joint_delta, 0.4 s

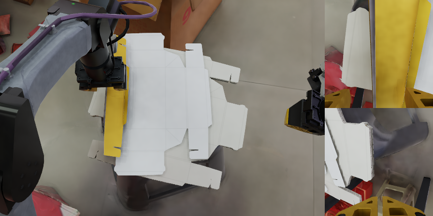R joints -16 110 79 -65 -29 -11, 338 -246 87, 5 49 -87, -11 -86 -50, 0. L joints -9 121 94 -64 0 -16, 391 167 62, -2 0 -100, 13 -99 0, 46. Camera 118 7 700, 34 4 -94, 10 -99 0

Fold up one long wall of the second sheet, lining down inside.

L497514457558500507501
